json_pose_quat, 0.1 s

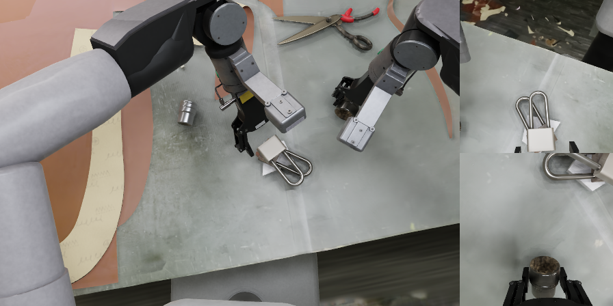R 444 -205 48, -2 16 -99, 51 85 13, 40. L 373 -39 81, -43 -31 -85, -60 80 1, 69. Camera 154 6 867, 24 3 -97, 0 -100 -3
{"right": {"position": [0.444, -0.205, 0.048], "rotation": [0.033, -0.265, -0.961, -0.075], "gripper": 0.040}, "left": {"position": [0.373, -0.039, 0.081], "rotation": [0.263, 0.303, -0.912, 0.082], "gripper": 0.069}}

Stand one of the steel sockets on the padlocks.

{"right": {"position": [0.439, -0.196, 0.063], "rotation": [0.088, -0.337, -0.931, -0.112], "gripper": 0.026}, "left": {"position": [0.391, 0.006, 0.099], "rotation": [0.225, 0.302, -0.922, 0.087], "gripper": 0.070}}
